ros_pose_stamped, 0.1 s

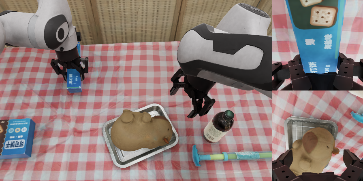R 469 -139 182, -18 28 -94, -83 -56 -1, 85. L 621 257 78, -22 -1 -98, 13 -99 -1, 49. Camera 152 -11 775, 52 2 -85, 5 -100 0
right_pose: {position: {x: 0.4688, y: -0.1389, z: 0.1815}, orientation: {x: -0.869, y: 0.464, z: 0.148, w: 0.084}}
right_gripper: {position: 0.0847}
left_pose: {position: {x: 0.6210, y: 0.2565, z: 0.0784}, orientation: {x: 0.992, y: 0.067, z: -0.110, w: 0.000}}
left_gripper: {position: 0.0492}

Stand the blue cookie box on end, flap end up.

right_pose: {position: {x: 0.4686, y: -0.1388, z: 0.1815}, orientation: {x: -0.869, y: 0.464, z: 0.148, w: 0.084}}
right_gripper: {position: 0.0848}
left_pose: {position: {x: 0.6211, y: 0.2506, z: 0.0843}, orientation: {x: 0.992, y: 0.067, z: -0.111, w: 0.006}}
left_gripper: {position: 0.0094}
